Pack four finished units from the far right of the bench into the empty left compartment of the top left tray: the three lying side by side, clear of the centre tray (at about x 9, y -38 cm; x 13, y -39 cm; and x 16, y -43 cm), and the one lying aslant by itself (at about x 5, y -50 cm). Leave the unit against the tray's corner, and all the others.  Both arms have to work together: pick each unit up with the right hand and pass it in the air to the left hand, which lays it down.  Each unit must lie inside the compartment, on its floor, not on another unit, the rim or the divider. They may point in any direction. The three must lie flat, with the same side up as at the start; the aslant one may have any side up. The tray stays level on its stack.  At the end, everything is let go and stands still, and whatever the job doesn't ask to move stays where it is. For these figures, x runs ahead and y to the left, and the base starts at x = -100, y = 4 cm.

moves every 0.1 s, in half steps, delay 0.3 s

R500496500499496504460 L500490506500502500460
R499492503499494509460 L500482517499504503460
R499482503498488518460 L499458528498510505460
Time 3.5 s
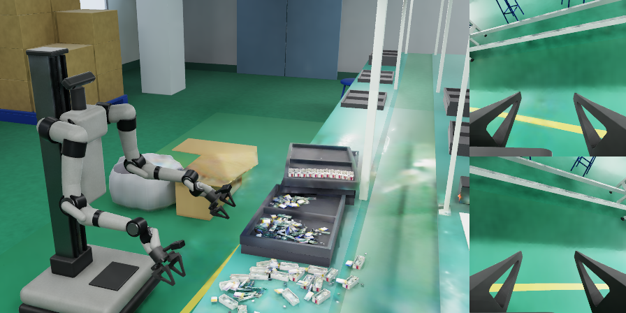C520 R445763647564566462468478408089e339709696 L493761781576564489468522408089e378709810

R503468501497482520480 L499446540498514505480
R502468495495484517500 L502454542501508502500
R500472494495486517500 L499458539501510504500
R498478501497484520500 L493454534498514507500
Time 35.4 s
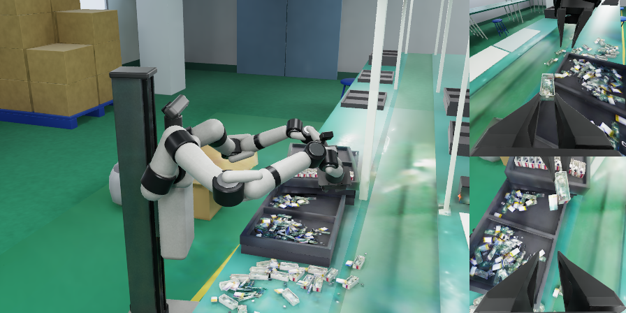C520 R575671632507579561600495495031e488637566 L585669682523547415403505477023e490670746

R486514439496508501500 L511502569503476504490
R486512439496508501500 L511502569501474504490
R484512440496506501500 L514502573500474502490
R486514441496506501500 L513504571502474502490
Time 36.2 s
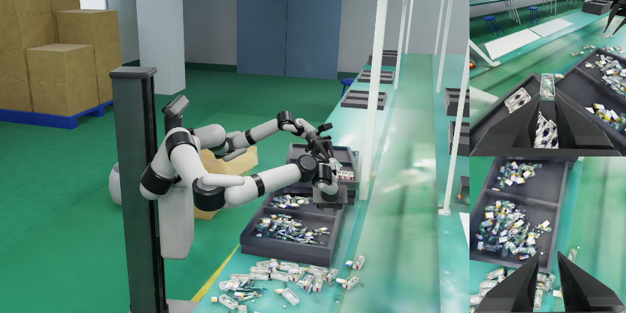C520 R569677609511582556599497486031e476635557 L590669709549551429417502444023e483671750

R483512448498504500500 L516502577503472504490
R485512448496506503500 L516500577503472504490
R486514451496506503500 L514498579503472504490
R486510453496504503500 L514498579502472502490
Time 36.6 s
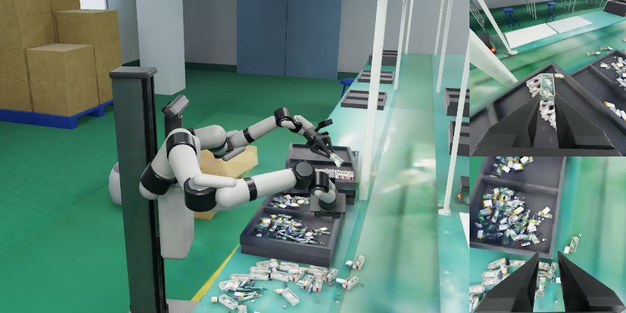C520 R566679600512583554598497483031e472634554 L593669722558552438427500432023e482671751

R486512451496504503500 L516498577502474502490
R486512453498504502500 L516496577502474502490
R486514453498506500500 L516494577502472502490
R486516453496506503500 L516492575502472502490
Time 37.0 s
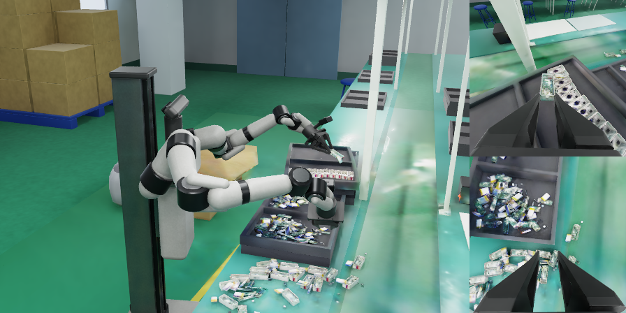C520 R563681590512585551598498479031e467633552 L596670738568555452443499418023e483669751

R488518455496506503500 L516492577502472502490
R491520459496506501500 L516496577502472502490
R490524457496506501500 L516500573502474502490
R493532459496506501500 L514528557501480504490
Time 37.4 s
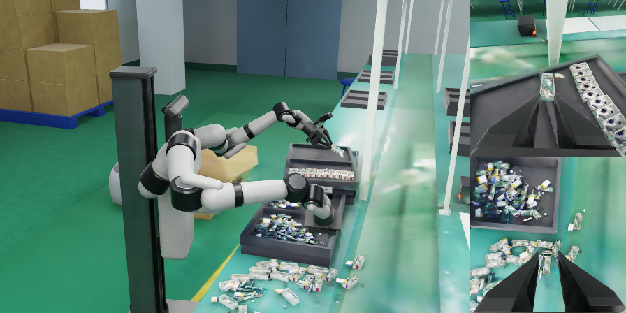C520 R560684583513586550597499476031e464632551 L599669754575557467460500408023e485667751

R493538461496506501500 L510548547500482502490
R494532471 L508544529500488502490
R497536474496504501500 L504548512500496500507
R497544476496506501500 L503550504
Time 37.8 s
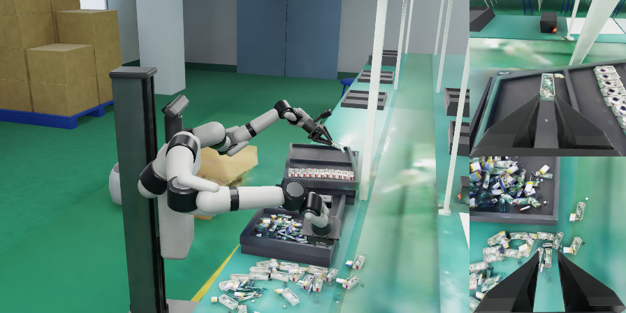C520 R559689577513586549596500474031e462633550 L601672765578558478473500404023e486667750

R495554480496506501500 L496546503
R496556484 L488540504
R498546488 L488530504
R501538492498504500500 L490536503
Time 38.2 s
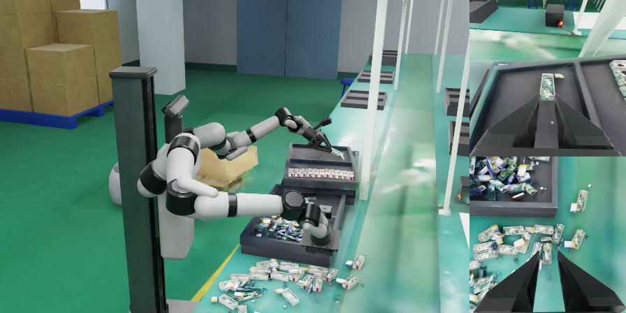C520 R558697573514587547596500471031e462635549 L601682766578559479474499403024e485671749

R500530498 L494528503500498502514
R500526498 L494520503500498502512
R499520496 L496498503500500502508
R501516496 L496478503
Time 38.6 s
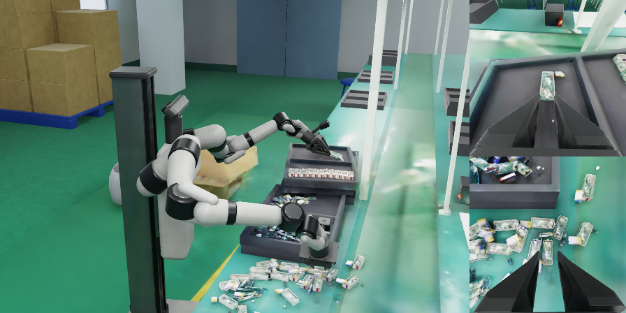C520 R558703572515588546595500469031e462638549 L600685767579558479474500403027e484674748

R502512498 L494466503
R502508498 L494458501
R502506498 L496456501
R502506498 L498464498
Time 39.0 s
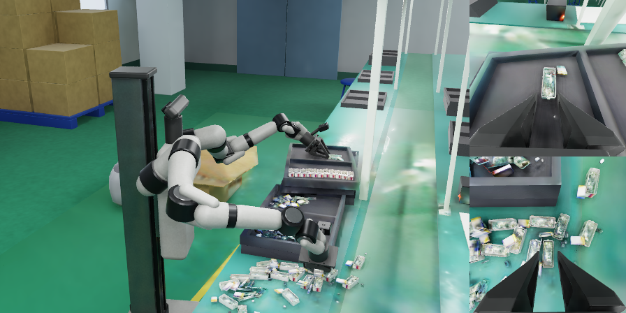C520 R557706571515588545595500469031e462639549 L598684767578560480475500403035e483673749

R502506498 L497472496
R500504498 L498478498
L498478498
L498478498
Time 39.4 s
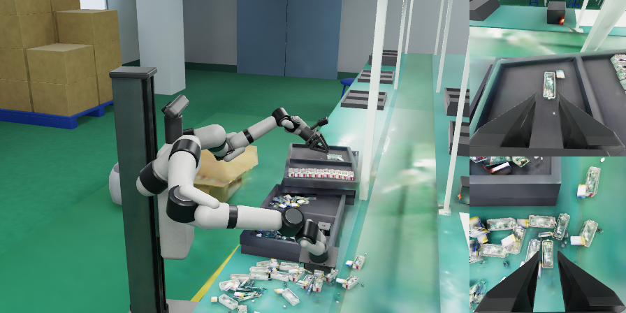C520 R558707571515588545595500469031e462639549 L598680768578560480475500403035e483672750

L498476498
L497474496
L499480496
L501488496
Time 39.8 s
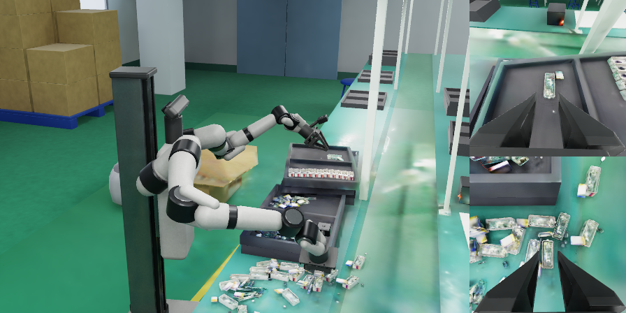C520 R558707571515588545595500469031e462639549 L597677768578560480475500403035e483670750

L502494498
L500494498
L500494498
L500494498
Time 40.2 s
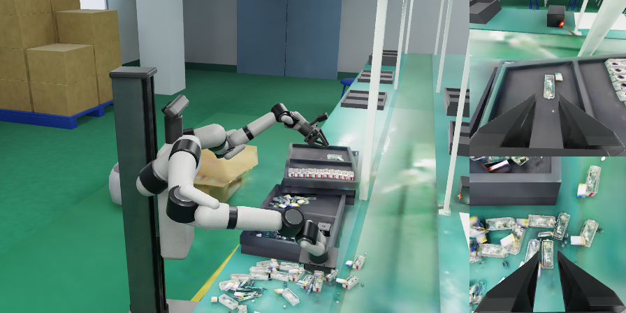C520 R558707571515588545595500469031e462639549 L597675768578559480475500403035e483670750

L500496498
hold
hold
hold
hold
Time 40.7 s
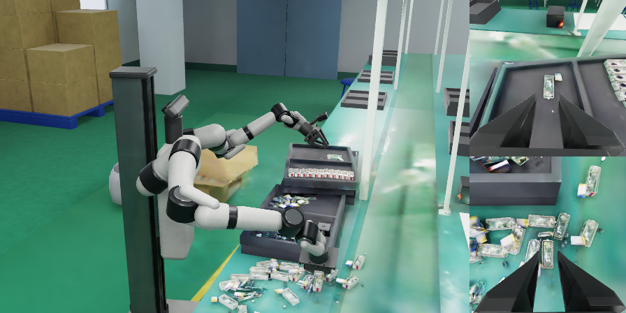C520 R558707571515588545595500469031e462639549 L597675768578559480475500403035e483669750

R500514498 L496492486500504498500
R497528496 L492486473500510498500
R496534497 L486484451498518498500
R498532502 L480488440498524500500
R500522502 L483492448500520500500
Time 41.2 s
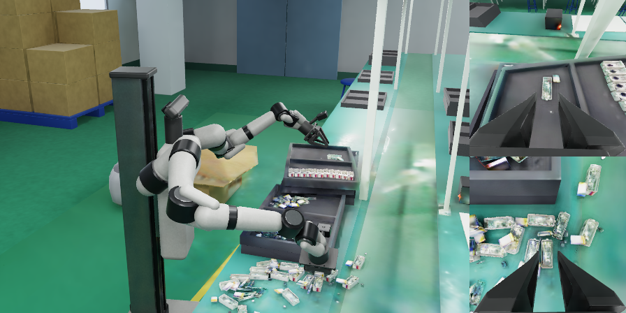C520 R558709570515588545595499468031e462640549 L597672765579557477471501404035e483670751

R500514502 L487494447500520498500
R500512502 L487498435497524496500
R502508502 L488500443498522498500
R503504504500500500495 L491502445498522498500
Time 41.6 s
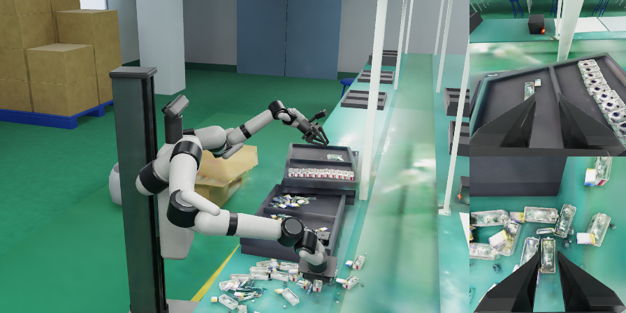C520 R557714570515588545595500469031e463643549 L593669754575557465458500409035e481670752

R500502502500500500495 L490500439499524496500
L493502446499520496500
R500500502500500502488 L493506446498520498500
R500500502500500502488 L491506435498526498500
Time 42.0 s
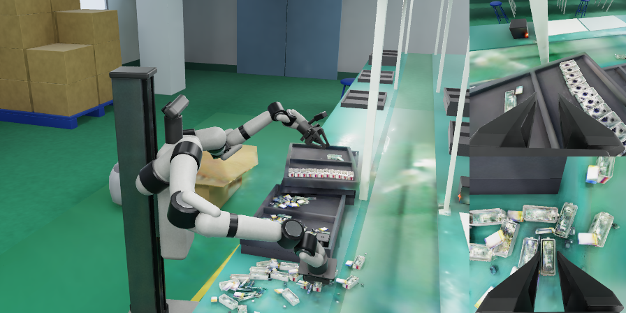C520 R557715570515588545595500469025e463643549 L591668741569554452443500418035e479671752

R500500502500500500491 L493506444498522498500
R500500502500498500491 L491506449498520498500
R498500502500500500491 L490504439497524496500
L493506448500518498500
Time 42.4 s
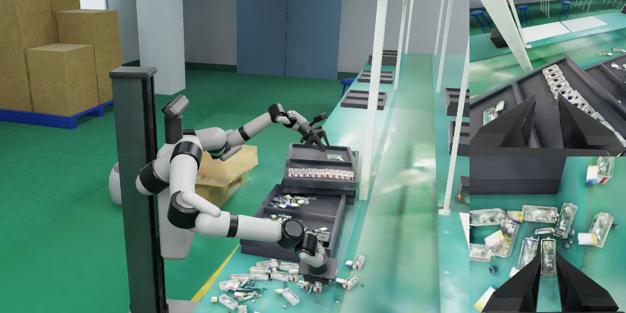C520 R557715570515588545595500469023e463643549 L590667730562552441431501427035e479672752

R500484500 L493504450498518498500
R500466500 L492502441498524498500
R500440502502498500490 L489502429498526498500
R502420502502494498490 L492496441497522496500
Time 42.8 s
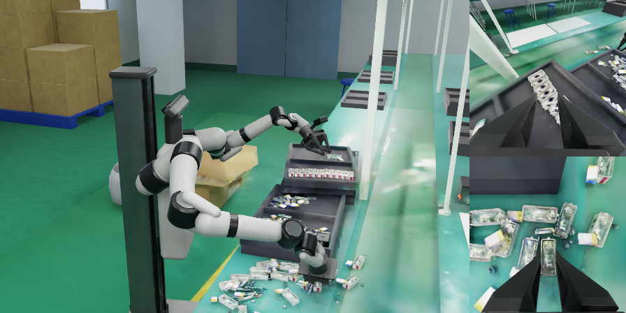C520 R557715570515588545595500469023e463643549 L588667721555551434423502436035e480672752

R504422497 L496496452497518496500
R506426511504494497490 L494500456498516498500
R505426526506494499490 L495500458498516498500
R510420531506492497490 L494498454497518496500
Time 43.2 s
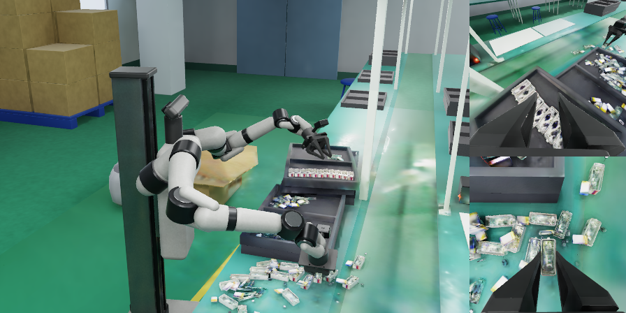C520 R557704570515588545596499471023e462639549 L586667709544549425413502450035e481671751

R507444523503494496490 L496498470500510498500
R511462537501496496490 L499500474500508498500
R514472559504494497490 L498500466500512498500
R518468574506490497490 L495502458498516498500
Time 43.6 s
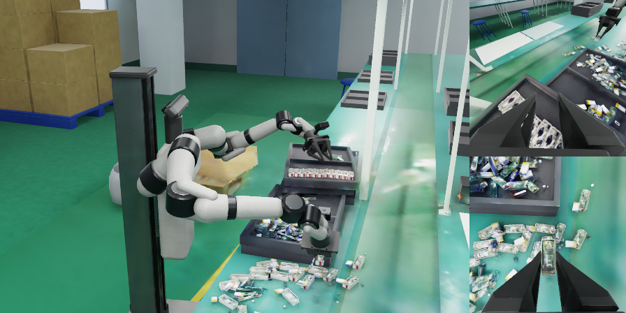C520 R559691574514586548597498475023e462636549 L585667702538548421409503459035e483671750

R515470552504492497490 L497500474498510498500
R513478553504494497490 L499500476500510498500
R515480565504494497490 L498502468500512498500
R521478580506490497490 L497502464498514498500
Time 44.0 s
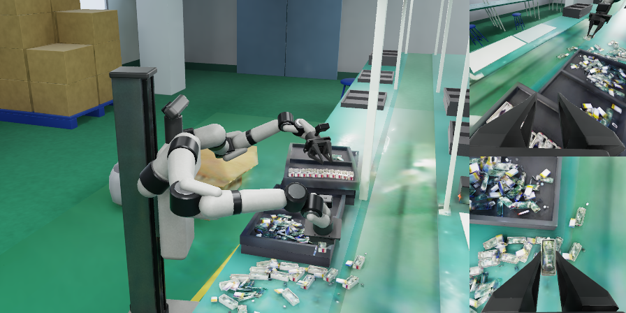C520 R561688585513585551598498479023e465636551 L584666695531546417406503466035e485670750

R516480558503492496490 L501502478498508498500
R515484552504494497490 L501504478500508498500
R516484558502496498490 L500504472500510498500
R520478576503492496490 L500504466498512498500
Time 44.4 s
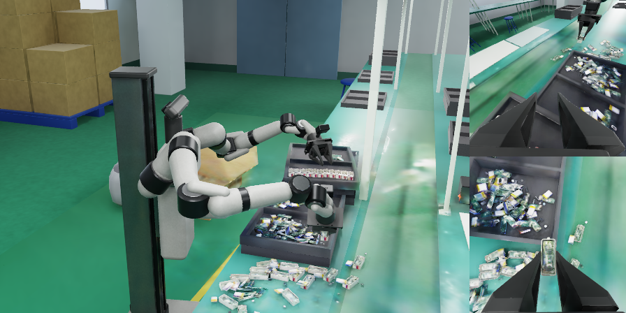C520 R565685597511583555599498484023e470638553 L582666689525546414403504474035e487670748

R515482554503494496490 L501502480498506498500
R515482554503494496490 L501504478500506500500
R518484562504496497490 L500506472500510500500
R522480576503494496490 L499506464500512498500
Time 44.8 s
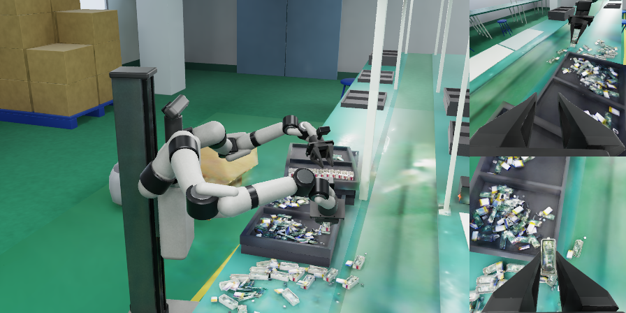C520 R567683608509582557599497487023e476640555 L582666684520545413402506481035e489670747

R515484554502494498490 L503504477500508498500
R516484548502496498490 L503506479498506498500
R520484558504496497490 L503508477498506498500
R522482572506494497490 L502512471500508500500
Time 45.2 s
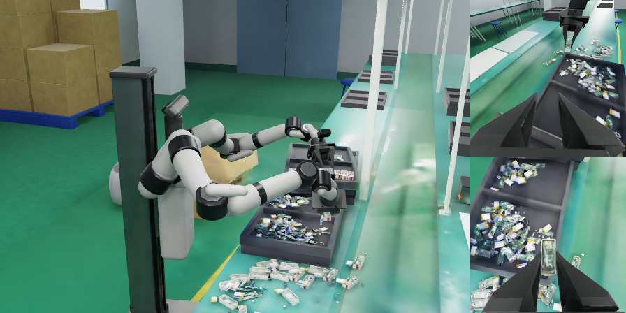C520 R571680621508580559600496492023e482643560 L581667678514544412401507488035e491670745

R511484555504494497490 L501508480500506500500
R513484551502494498490 L504504485500504500500
R520484558502494498490 L504506485500504500500
R520482574504492497490 L504508481500506500500
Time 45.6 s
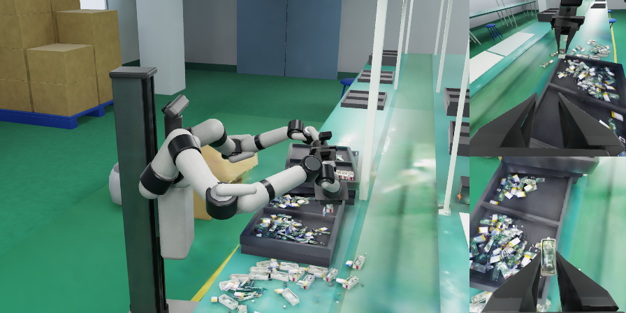C520 R573678632507578562600495495023e488644565 L581668674510544411401507492035e493670744

R510484557504494497490 L502508488
R510486547502496498490 L503506492
R514488543502496498490 L503506494
R512488545 L503506492500502500500
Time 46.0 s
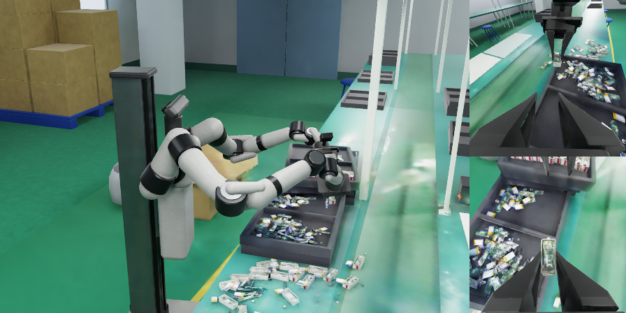C520 R577676644506577564600493499023e494645571 L581669672508544411400507495035e494670743

R508486543502494500490 L503508494
R508488531 L503508496
R505492522502498498490 L501506496
R503492520 L501506496
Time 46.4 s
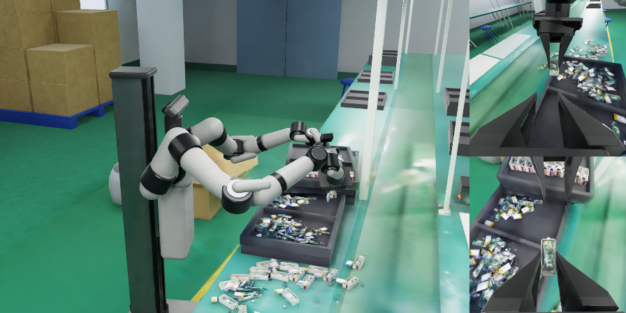C520 R579674651505576564600493501023e497646576 L582669671507544410400507496035e495670742

R504492516 L501506496
R506492517502498498490 L503506496
R508492513 L503506496
R506492513 L504504497
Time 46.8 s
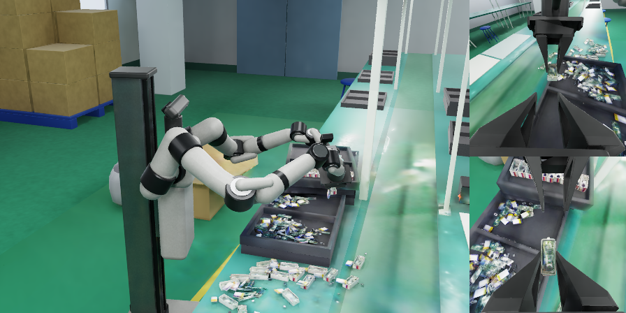C520 R580674655504576565600493503023e499646579 L582669671507544410400507496035e495670742

R504490514
R503492510
R504494501
R504496497
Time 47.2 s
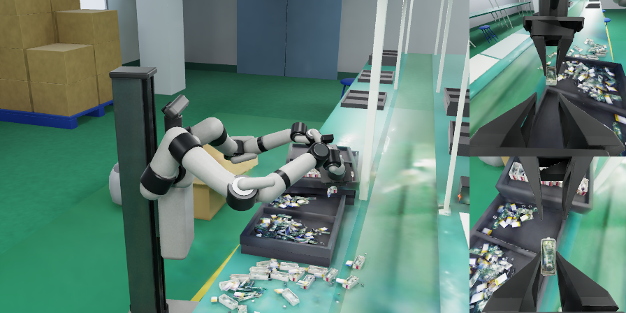C520 R580673657504575566600492503023e500646581 L582669670506544410400507496035e495670742

R504496497
R502494500
R502494500
R502496500
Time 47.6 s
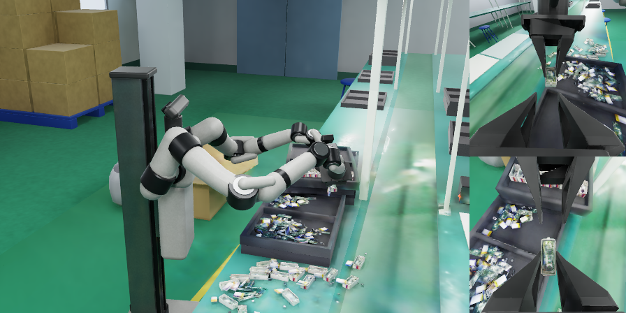C520 R581673658504575566600492503023e501645581 L582670670506544410400507496035e495670741

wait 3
L497502490500502498500
L495504480502502498500
L494506469504500497500
L493502461
